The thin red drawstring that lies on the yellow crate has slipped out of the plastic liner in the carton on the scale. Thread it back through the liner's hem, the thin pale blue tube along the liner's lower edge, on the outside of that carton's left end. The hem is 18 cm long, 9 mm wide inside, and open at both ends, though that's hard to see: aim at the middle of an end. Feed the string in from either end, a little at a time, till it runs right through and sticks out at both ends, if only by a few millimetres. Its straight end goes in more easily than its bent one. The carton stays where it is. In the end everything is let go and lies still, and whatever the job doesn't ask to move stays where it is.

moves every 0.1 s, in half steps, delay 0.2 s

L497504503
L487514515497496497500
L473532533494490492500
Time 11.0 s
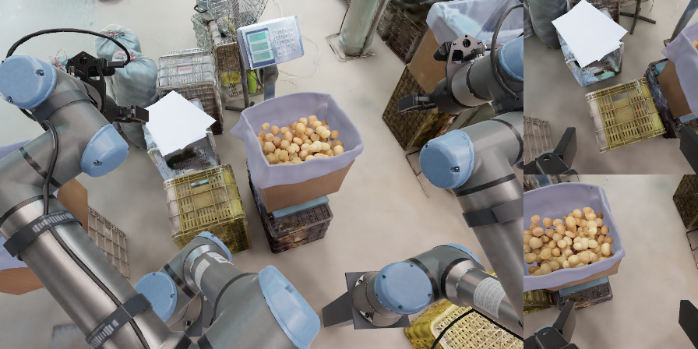C560 R594640376496588548600502505088 L416640371499587550600500502087

L458552552492482487500
L449572568490478484500
L443596580487474481500
L441620590485470481500
L444642595483466480500
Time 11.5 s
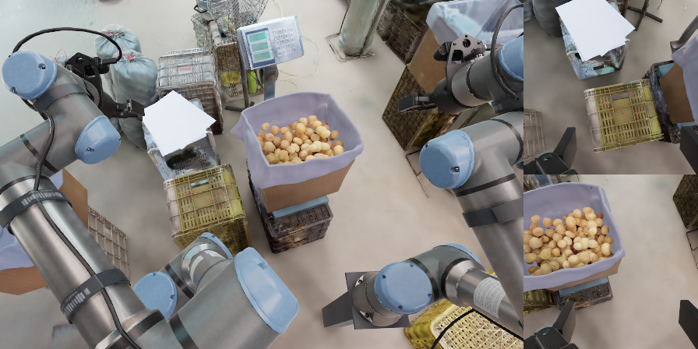C560 R594640376496588548600502505088 L408650381501589545599493513087

L452664596481462481500
L463686595479460481500
L478706589478458483500
L492722577478456484500
L507732563477454486500
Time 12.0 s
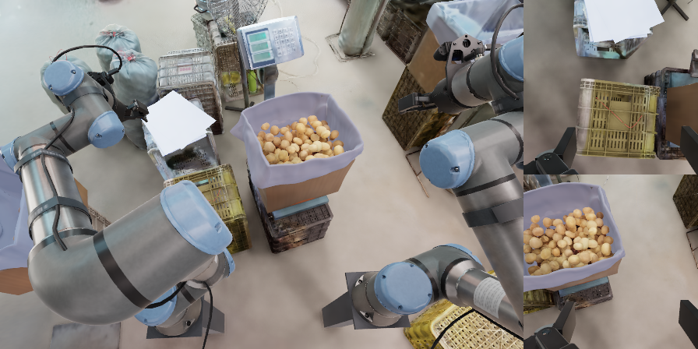C560 R594640376496588548600502505088 L396686403503594533589482542087

L519738546476454488500
L533738529478456491500
L543732510477458493500
L551722493478460495500
L554708477480462498500
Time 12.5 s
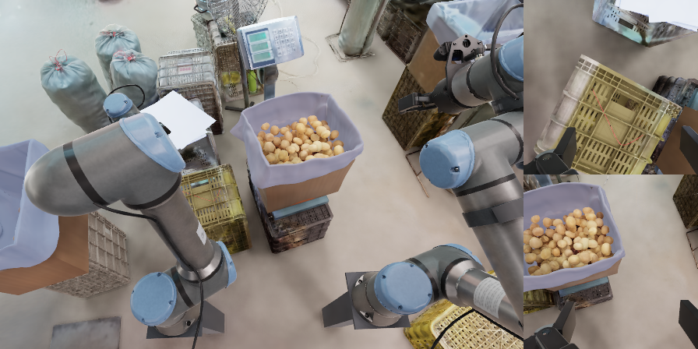C560 R594640376496588548600502505088 L399738415504598517566485573087

L553688467483464501500
L551664460485468501500
L546638456489474503500
L541612458491480501500
L530582466493484502500
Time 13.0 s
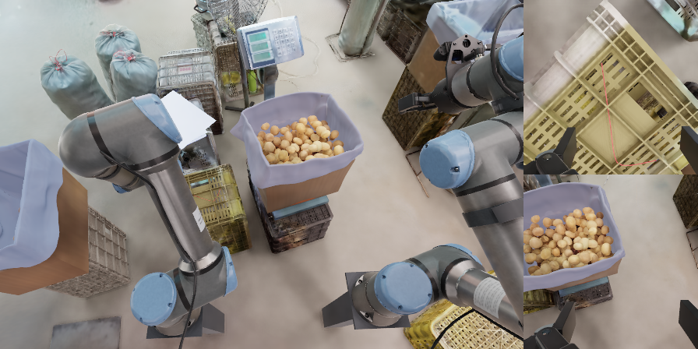C560 R594640376496588548600502505088 L411781409501600504543496590087

L517550478496490501500
L507522490
L503506497
hold
hold
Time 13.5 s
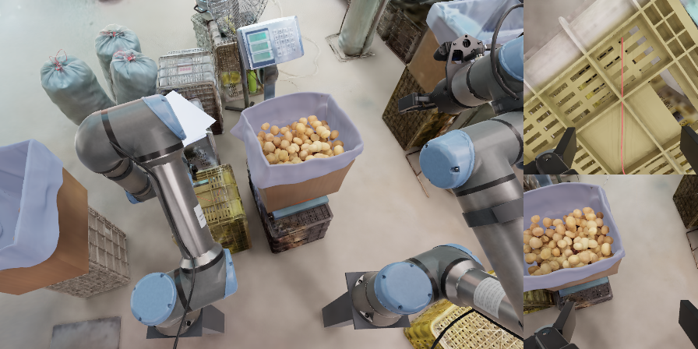C560 R594640376496588548600502505088 L415795403500600500534500594087

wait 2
L497512501498500499460
L493520502500500500460
L493518502500500500460
L491516501502500501460
L493518502500500500460
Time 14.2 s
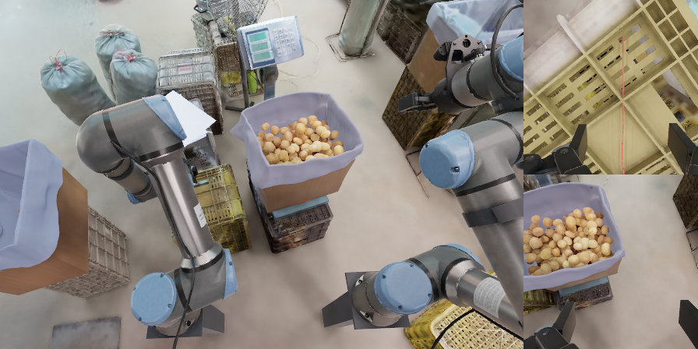C560 R594640376496588548600502505088 L415797403500600500534500594063

L492520504500500500461
L494516504500498500474
L495516503500498500490
L495516503
L495514503
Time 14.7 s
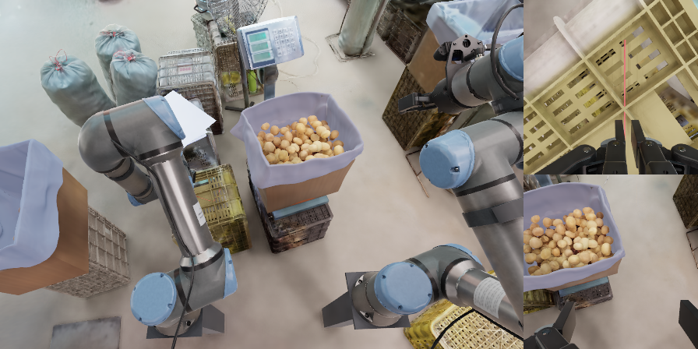C560 R594640376496588548600502505088 L414801403500600500534500594008

L495510503
L495510503
L497510503
L497510503
L497508503
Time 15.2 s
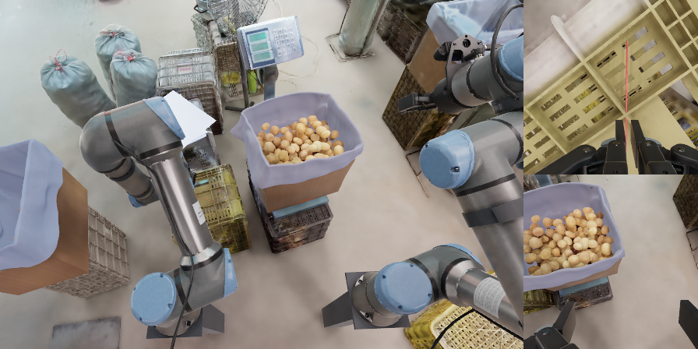C560 R594640376496588548600502505088 L414804403500600500533500594008

L497508503
L497506503
L497504503
L497504503
L497504503
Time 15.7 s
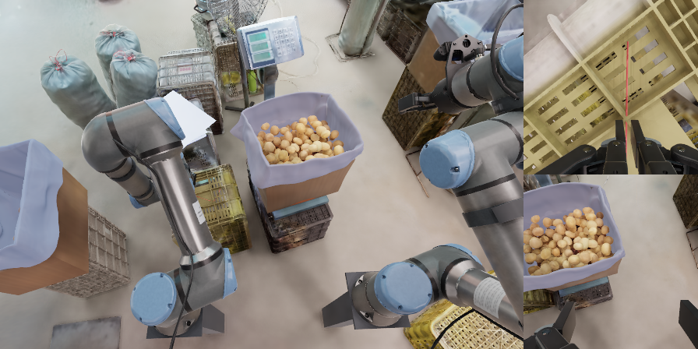C560 R594640376496588548600502505088 L414806404500600500533500594008

L497506501
L497504501
L497506501
L497504503
L497506503
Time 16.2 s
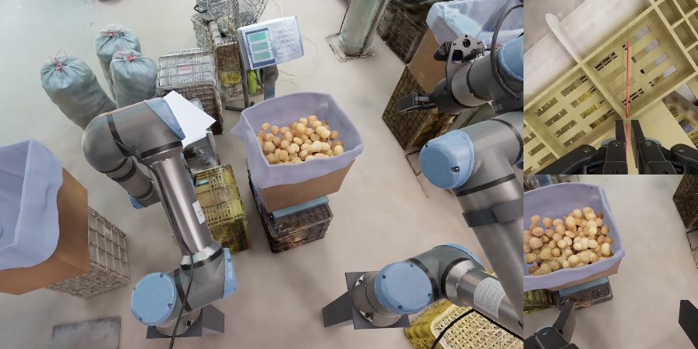C560 R594640376496588548600502505088 L414807404500600500533500594008

L497504503
L497506501
L497504503
L497504503
L497500503
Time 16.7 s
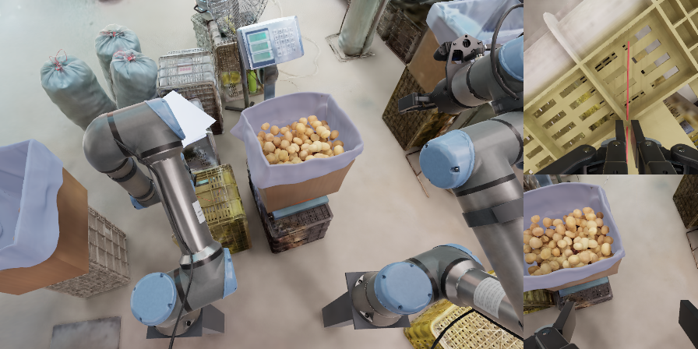C560 R594640376496588548600502505088 L414808404500600500533500594008

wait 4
L497500503
L496502505
L497502503
hold
L501504498
L501504498
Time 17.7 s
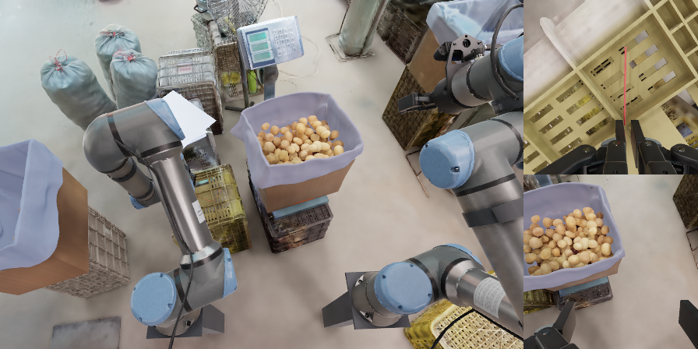C560 R594640376496588548600502505088 L413809405500600500533500594008

L501504498
hold
L501504498
hold
hold
hold
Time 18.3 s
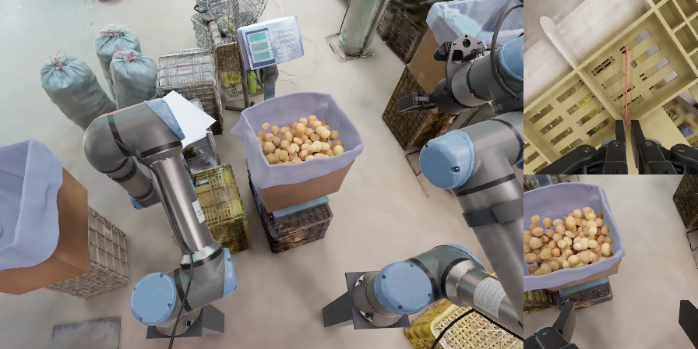C560 R594640376496588548600502505088 L413809404500600500533500594008

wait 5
L500502500
hold
hold
L500500500
L500500500
hold
L501490498
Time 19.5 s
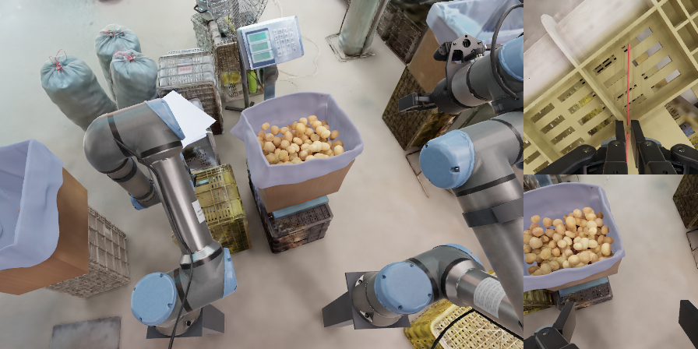C560 R594640376496588548600502505088 L413810404500600500533500594008

L501490498
L500490500
L499496502
L499496502
L499496502
